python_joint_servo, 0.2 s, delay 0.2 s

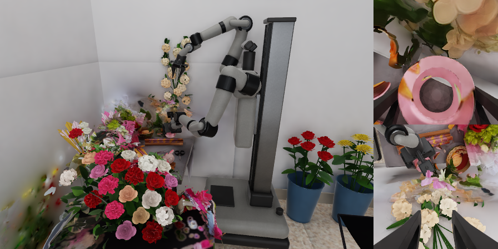R joints -24 162 38 -142 90 14 -49, 394 -148 427, 29 0 -96, 96 0 29, 34. L joints -19 10 -53 -94 12 41 -14, 443 -174 54, 32 -68 -66, -91 -42 -1, 75. Camera 131 1233 631, 13 -93 -34, -99 -14 0
right.servo_j([-0.414, 2.827, 0.668, -2.472, 1.565, 0.250, -0.856])
right.gripper.move(0.034)
left.servo_j([-0.335, 0.168, -0.930, -1.646, 0.205, 0.723, -0.237])
left.gripper.move(0.075)

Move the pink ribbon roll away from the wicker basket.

right.gripper.move(0.035)
left.servo_j([-0.323, 0.193, -0.950, -1.680, 0.218, 0.741, -0.223])
left.gripper.move(0.064)
